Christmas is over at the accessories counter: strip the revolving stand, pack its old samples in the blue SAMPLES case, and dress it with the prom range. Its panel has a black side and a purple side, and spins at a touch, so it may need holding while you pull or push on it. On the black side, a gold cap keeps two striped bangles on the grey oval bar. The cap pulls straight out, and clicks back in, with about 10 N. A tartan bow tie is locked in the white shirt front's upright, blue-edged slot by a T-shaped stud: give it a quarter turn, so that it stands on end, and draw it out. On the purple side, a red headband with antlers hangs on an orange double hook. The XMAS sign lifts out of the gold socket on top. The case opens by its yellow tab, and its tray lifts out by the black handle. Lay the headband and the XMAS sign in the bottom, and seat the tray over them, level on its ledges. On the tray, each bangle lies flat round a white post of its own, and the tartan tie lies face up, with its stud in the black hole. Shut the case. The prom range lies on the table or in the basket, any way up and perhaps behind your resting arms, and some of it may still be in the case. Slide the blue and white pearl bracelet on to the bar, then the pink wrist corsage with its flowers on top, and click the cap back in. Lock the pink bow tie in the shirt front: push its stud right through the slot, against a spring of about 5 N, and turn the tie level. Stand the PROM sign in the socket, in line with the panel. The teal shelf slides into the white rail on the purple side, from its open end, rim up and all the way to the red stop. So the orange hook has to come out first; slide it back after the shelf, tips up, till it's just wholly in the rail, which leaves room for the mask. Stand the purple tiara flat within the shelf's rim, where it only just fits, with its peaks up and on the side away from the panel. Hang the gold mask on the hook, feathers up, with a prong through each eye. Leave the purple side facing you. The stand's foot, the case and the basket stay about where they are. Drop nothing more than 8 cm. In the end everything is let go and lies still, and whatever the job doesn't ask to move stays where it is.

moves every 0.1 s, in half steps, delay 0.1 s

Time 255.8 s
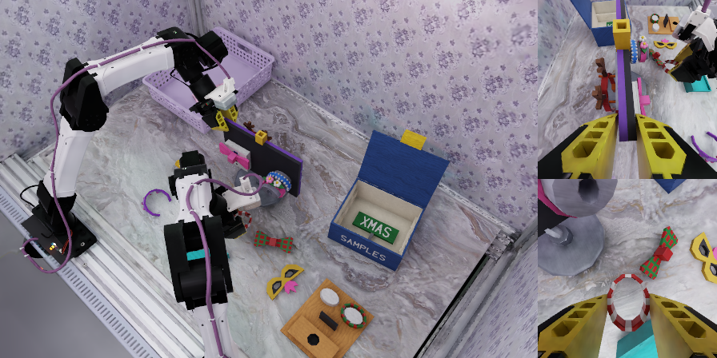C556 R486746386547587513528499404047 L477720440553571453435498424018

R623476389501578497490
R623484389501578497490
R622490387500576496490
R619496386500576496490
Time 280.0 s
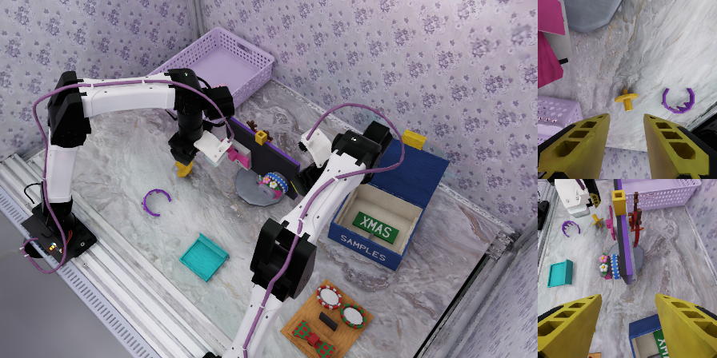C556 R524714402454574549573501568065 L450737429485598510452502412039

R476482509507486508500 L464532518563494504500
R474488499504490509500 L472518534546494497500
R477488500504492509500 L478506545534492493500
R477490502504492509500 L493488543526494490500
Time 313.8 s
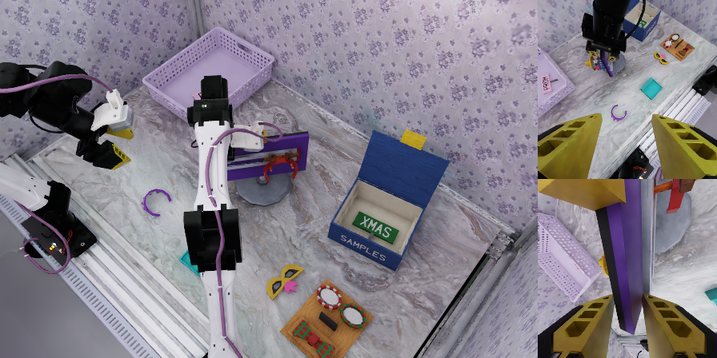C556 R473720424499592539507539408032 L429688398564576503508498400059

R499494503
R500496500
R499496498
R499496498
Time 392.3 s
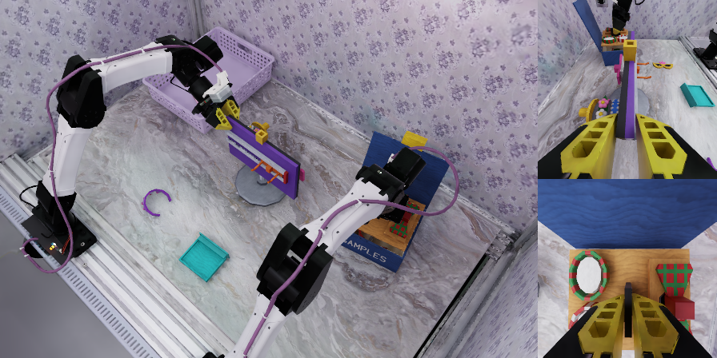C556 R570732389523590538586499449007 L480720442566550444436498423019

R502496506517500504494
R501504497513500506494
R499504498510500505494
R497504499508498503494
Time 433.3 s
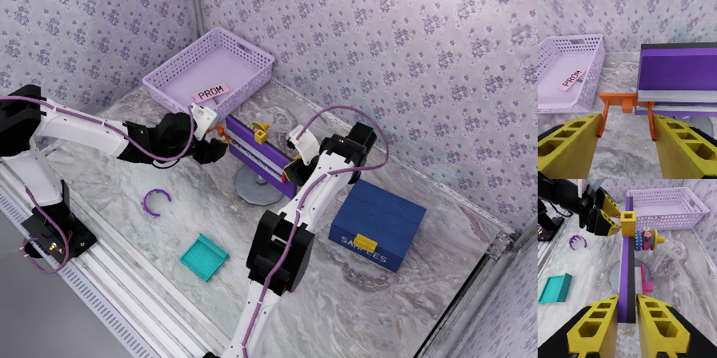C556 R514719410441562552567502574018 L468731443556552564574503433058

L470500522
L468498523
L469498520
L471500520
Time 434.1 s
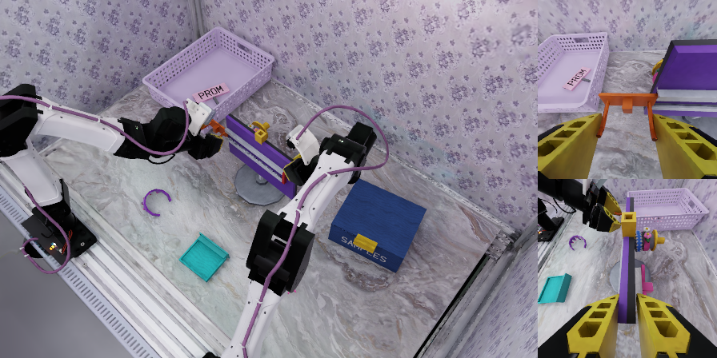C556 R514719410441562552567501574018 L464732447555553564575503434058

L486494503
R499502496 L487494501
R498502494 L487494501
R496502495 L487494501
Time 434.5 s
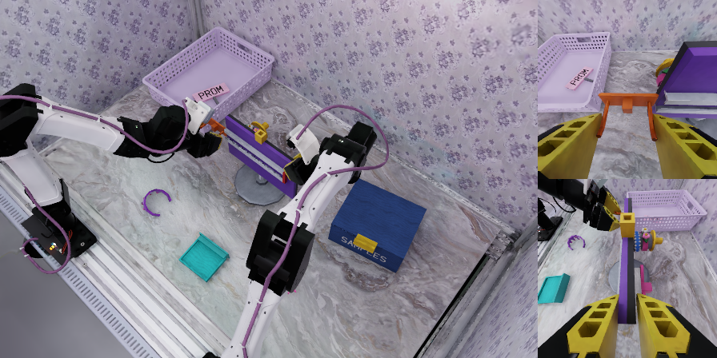C556 R514719411442562553567500574018 L463732448554553565575503434058

R497502497 L492494501
R499502496 L500494500
L504496499
hold
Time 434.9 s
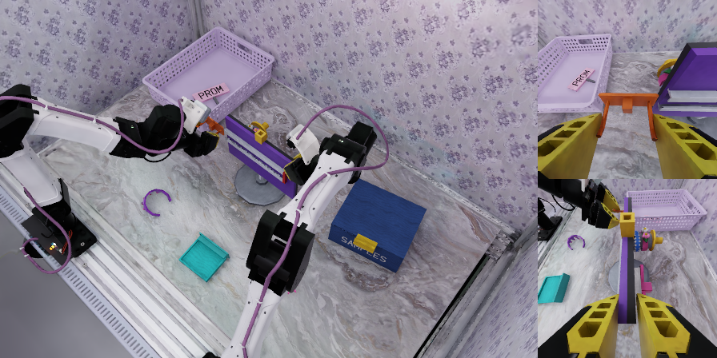C556 R514719411442562553567500574018 L462731448556551565575503433058

hold
hold
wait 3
L461542476464492518500
L425582454426486535500
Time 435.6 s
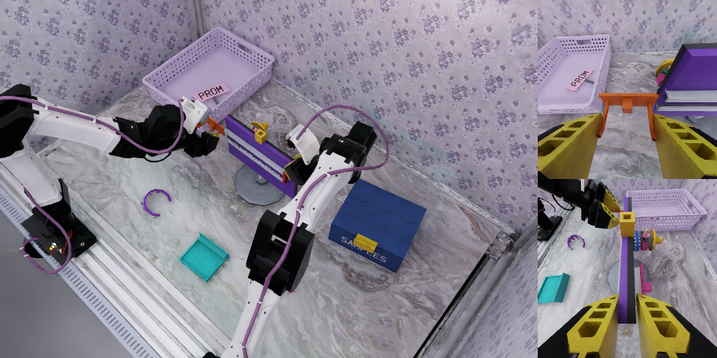C556 R514719411442562553567500574018 L461732447556553563574502433058

L409576453401472538500
L412552459391460533500
L418536459388450528500
L418542454387446528500
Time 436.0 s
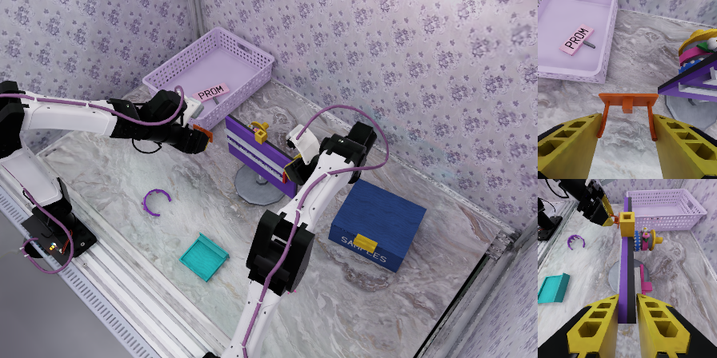C556 R514719411442562553567500574018 L452735447543578545582486445058

L416558448384440532500
L418558443382438534500
L423546444385434531500
L430536445387430528500
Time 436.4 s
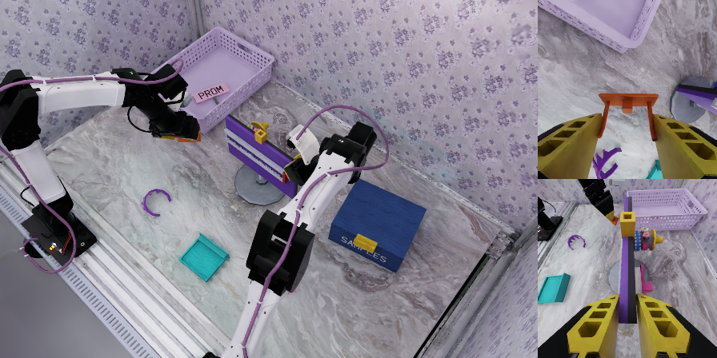C556 R514719411442562552567501574018 L443739448529595512595474481058

L435534452393428528500
L439532459399430526500
L449534466410438523500
L457536471424446518500
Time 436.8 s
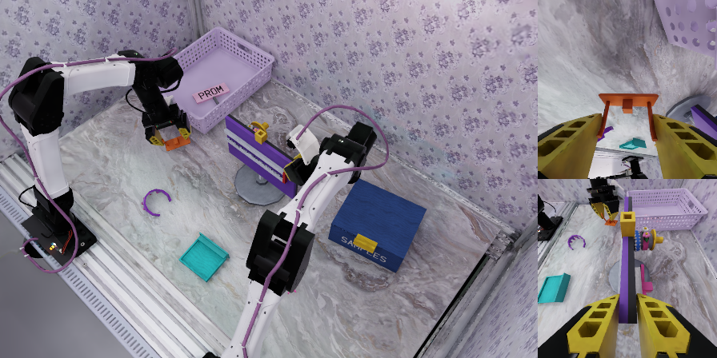C556 R514719411442562552567501574018 L436745449525595481595480524058

L468540467438460517500
L474544461449472517500
L481540456459484516500
L483536455465490515500
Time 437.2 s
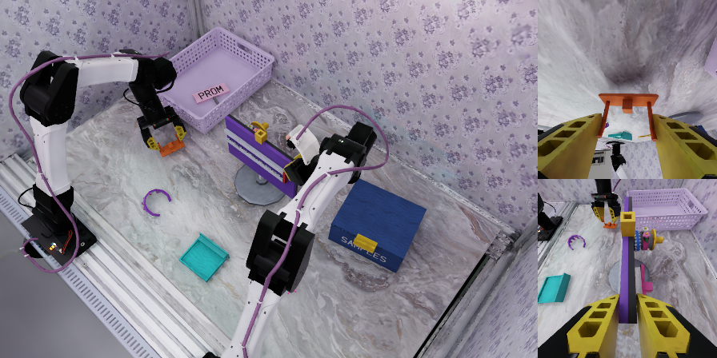C556 R514719411442562552567501574018 L432751451527590466589490544058

L483534455470492516500
L482534458472492515500
L482528460473494514500
L483524461473494514500
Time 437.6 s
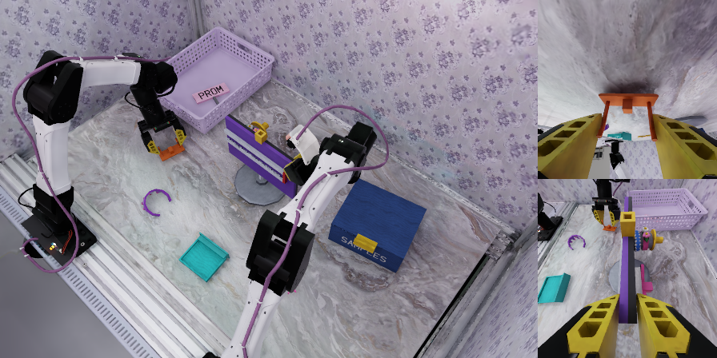C556 R514719411442562552567501574018 L432754449527590465589491545058

L484518463473494514500
L483518461473494514500
L483516461473494514500
L484514463475494514500
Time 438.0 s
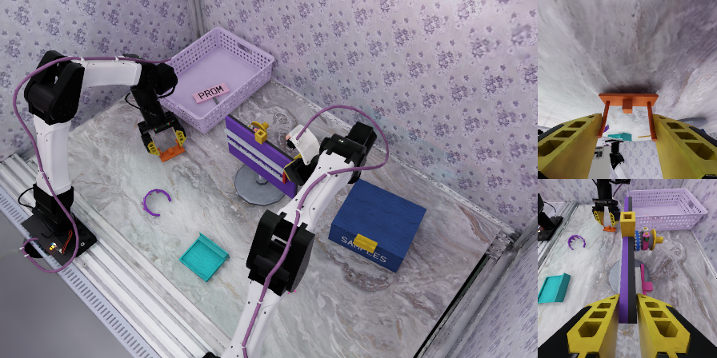C556 R514719411442562552567501574018 L432754449526589464589492545058

L485510465477496513525
L483506468481498512525
L484504470483498511515
L486498473486498509500
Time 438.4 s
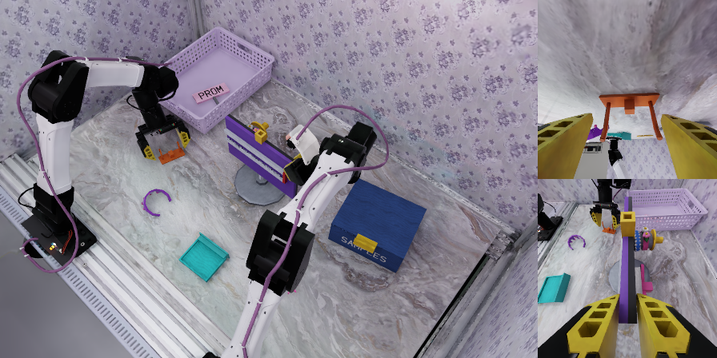C556 R514719411442562552567501574018 L431756448525588460588497547082

L490494480490500506500
L492496486493500505500
L496498491
L499498496
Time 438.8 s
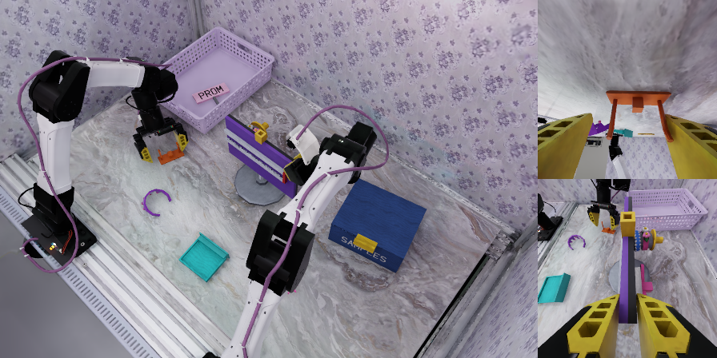C556 R514719411442562552567501574018 L429756445523587456588502548083

hold
hold
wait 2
L489478515502500506500
L477454528501500513500
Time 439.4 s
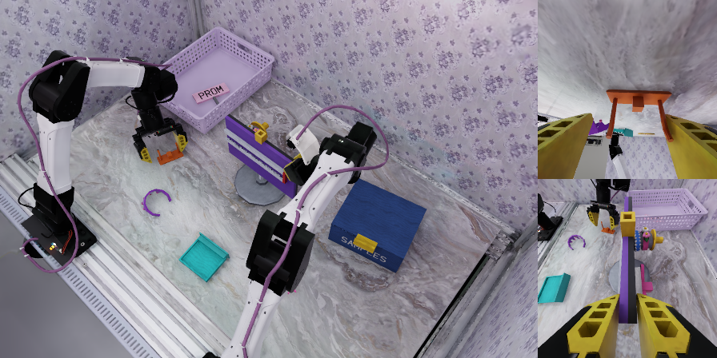C556 R514719411442562552567501574018 L429756445522586455588503548083

L494444511514514520500
L508450488530528527500
L520468428539544534495
L534470388548554535495
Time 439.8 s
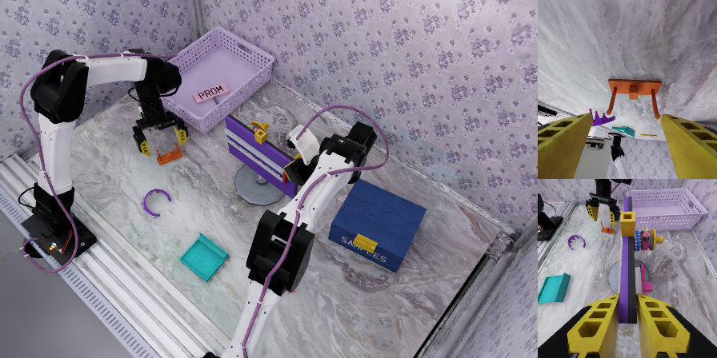C556 R514719411442562552567501574018 L431751442508590458592510539081

L538468374558556529490
L534474380564552523490
L536482392570548514490
L546484401574546504490
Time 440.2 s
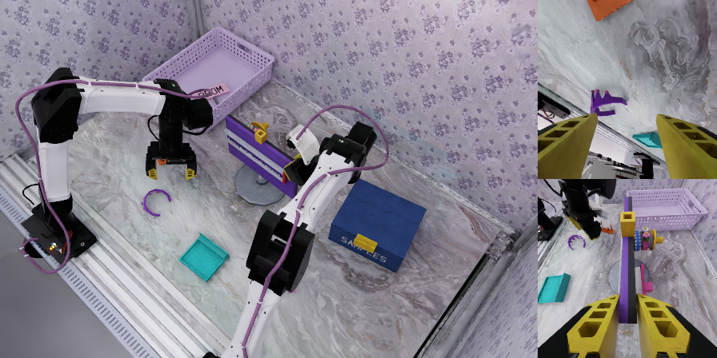C556 R514719411442562552567501574018 L438747417485596477598518509069

L559482403575546489490
L568478403575546478490
L577474400570546465490
L591470397566546455490
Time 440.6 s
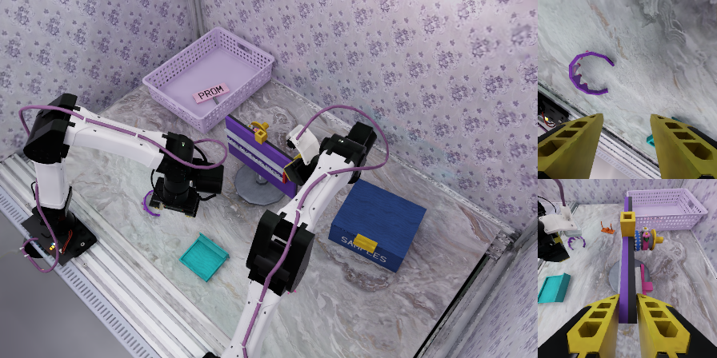C556 R514719411442562552567501574018 L443747393480597512596522482054

L603472388560548445490
L606478378554548441490
L601480378543544439490
L603476377533542434490
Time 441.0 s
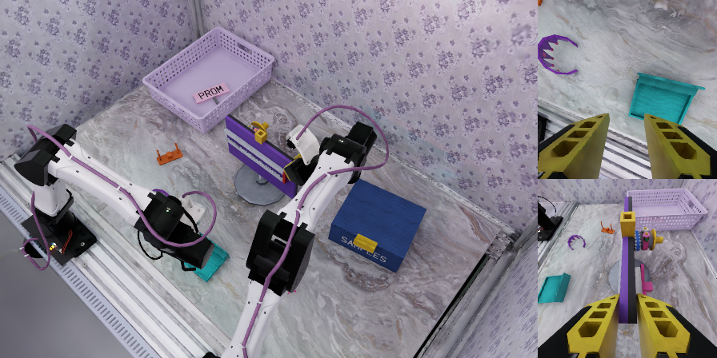C556 R514719411442562552567501574018 L451746369504593538589514456038

L593486407523532442491
L582496434518526451495
L569502478512512463500
L559504508511504472500
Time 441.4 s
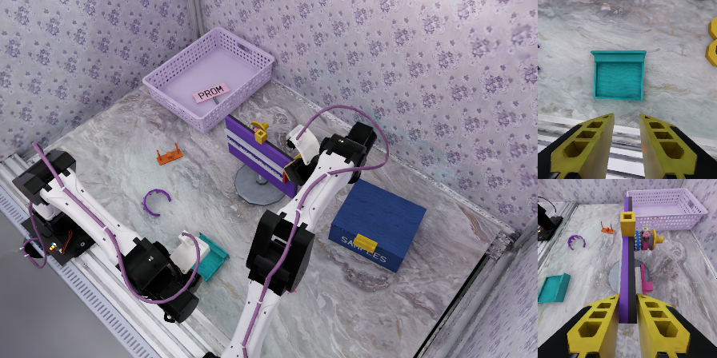C556 R514719411442562552567501574018 L457749353527586543580504441028

L547498516509502479500
L539496517511502483500
L535494514509504484500
L532492511509504484500
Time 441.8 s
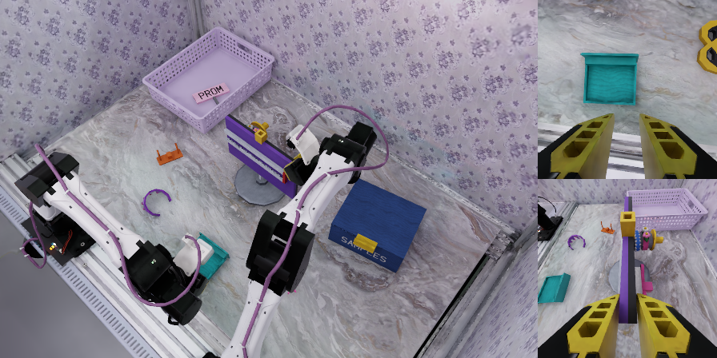C556 R514719411442562552567501574018 L460750353531585543581501441028

L530490512510504486500
L532488511509504484500
L528488511508502486500
L521490509506502489500
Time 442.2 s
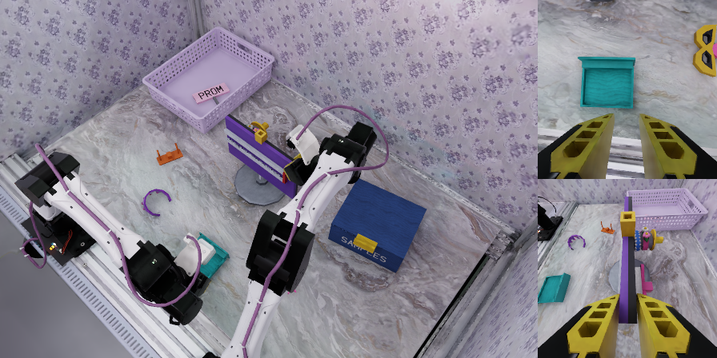C556 R514719411442562552567501574018 L462750354534583544580499440028

L512494504504500494500
L505496502
hold
hold
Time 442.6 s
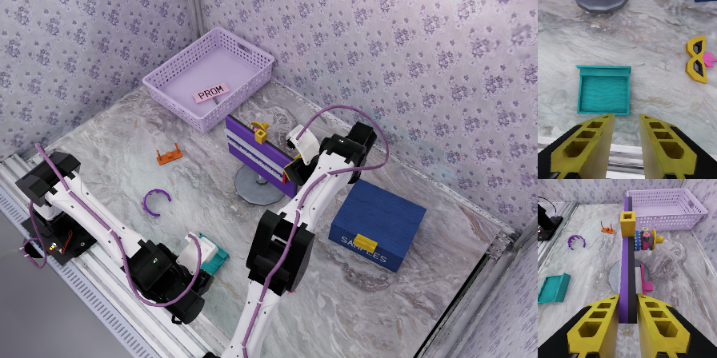C556 R514719411442562552567501574018 L464749355537581546579498439028

hold
hold
L515518505498500505500
L530536510496500512500
L532546518496498512500
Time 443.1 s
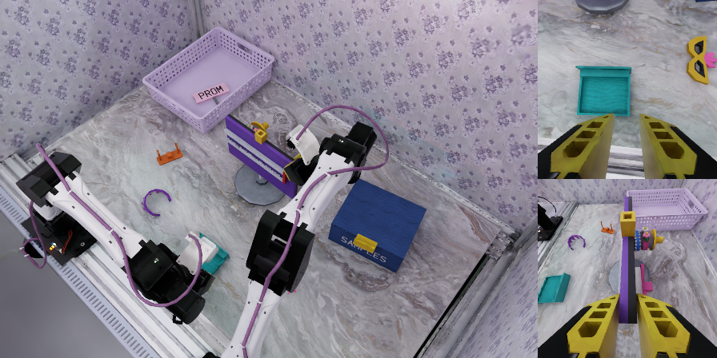C556 R514719411442562552567501574018 L464750356536581547580500440028

L527544515495498508500
L515530505493502505500
L510522494490504502500
L502522495493504503500
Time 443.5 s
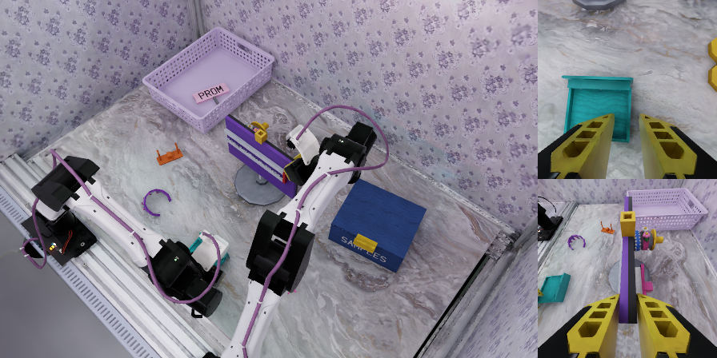C556 R514719411442562552567501574018 L469756361533581549581503441028

L496526500494502507500
L495522498494500507500
L494518496494500507500
L493514492493500505500
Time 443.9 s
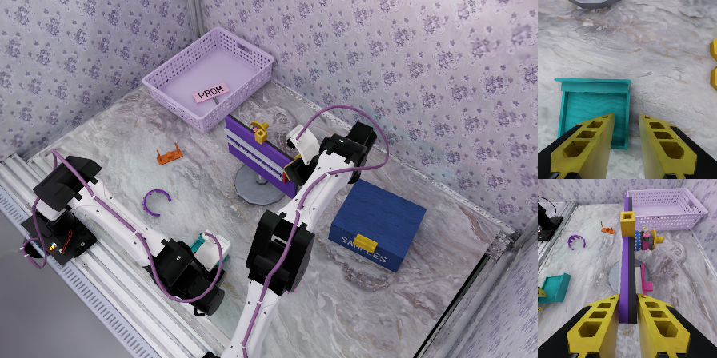C556 R514719411442562552567501574018 L469758362532581549581504441028

L493512492493502505500
L493510492493500505500
L493512492493500505500
L493508494493500505500
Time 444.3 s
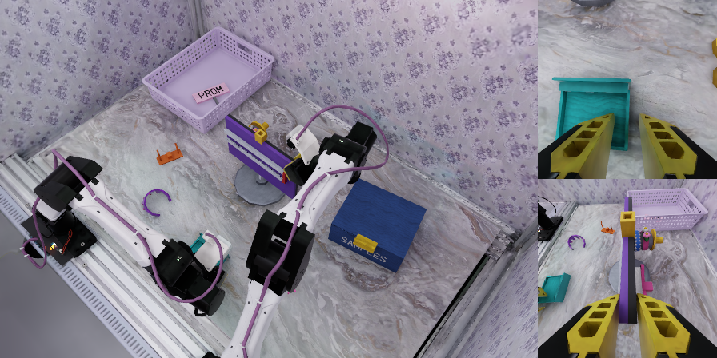C556 R514719411442562552567501574018 L469759362532582548581504441028

L496506495
L497504497
L497504499
L497504499
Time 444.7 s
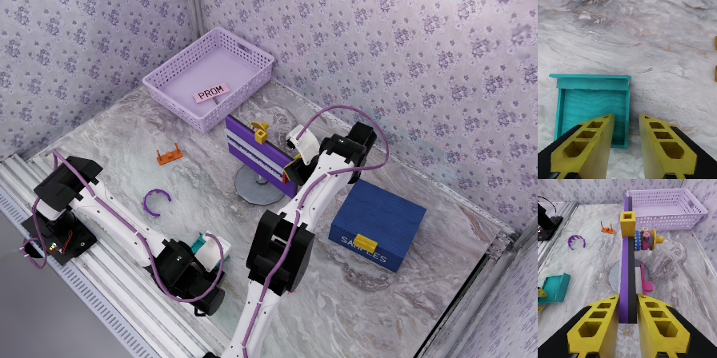C556 R514719411442562552567501574018 L469759361531583547580504441028

L497504499
L497504499
L497504499
L497504499
L495496493
L493488488500502500500
L492490486
L492492486
L493492488
L495492487499502498500
L496494491
L497498493
L499500496
L497502499500500500500
L497502497
L496502495
L496502495
L496502495
L496502495
L496502495
L496502495
L498502494
L494496490
L492488484
L492490484
L493492488
L494492490500502500500
L495490487
L496494491
L497496493
L498500494
L497502499
L497502497
L496502495
L496502495
L496502495
L496502495
L496502495
L496502495
L496502495
L496502495499502498472
L496502495500502500472
L502500489497500497490
